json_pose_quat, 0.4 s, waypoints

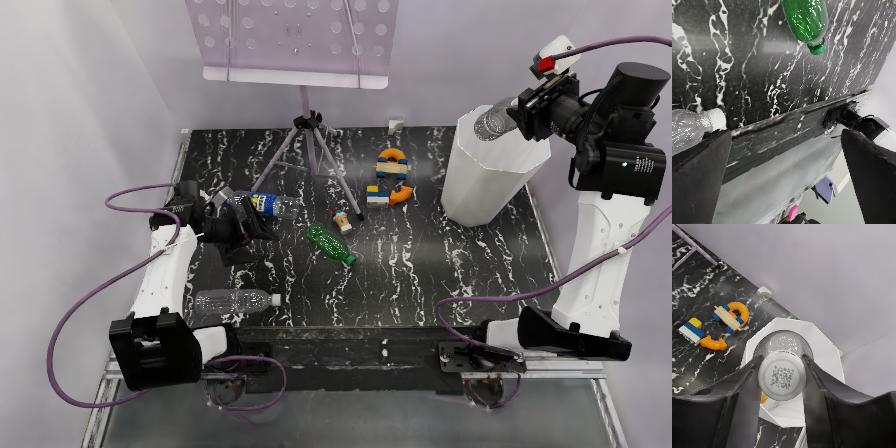R 341 -290 488, 89 40 -23, 46 -79 39, 30. L 221 217 175, 34 -59 -74, 24 -70 67, 92. Camera -182 25 950, 51 2 -86, 0 -100 -2
{"right": {"position": [0.341, -0.290, 0.488], "rotation": [0.002, -0.716, -0.321, -0.620], "gripper": 0.030}, "left": {"position": [0.221, 0.217, 0.175], "rotation": [0.344, 0.915, 0.174, 0.118], "gripper": 0.092}}

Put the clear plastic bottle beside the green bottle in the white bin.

{"right": {"position": [0.359, -0.310, 0.484], "rotation": [-0.036, -0.720, -0.307, -0.622], "gripper": 0.000}, "left": {"position": [0.171, 0.297, 0.135], "rotation": [0.174, 0.854, 0.490, 0.035]}}
